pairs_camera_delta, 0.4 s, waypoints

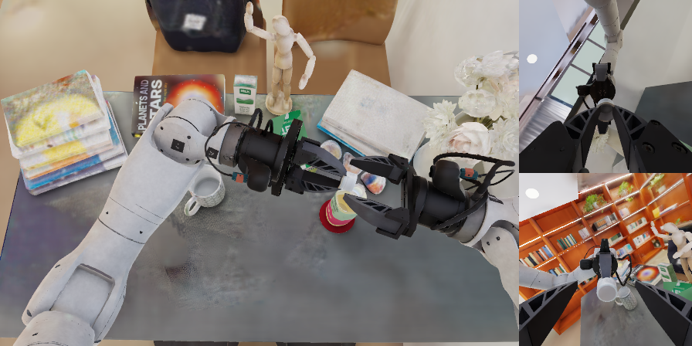R 147 16 574, -94 -32 12, 30 -59 75, 89. L 126 9 577, 94 32 -11, -18 73 66, 29. Camera 866, 1 -34 -94

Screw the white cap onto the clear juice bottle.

R: position x=+0 y=-1 z=+0 rotation rx=+0.3 ry=+0.1 rz=-0.1 grip=-55 | L: position x=+0 y=+0 z=+0 rotation rx=+0.1 ry=+0.0 rz=+0.0 grip=-12
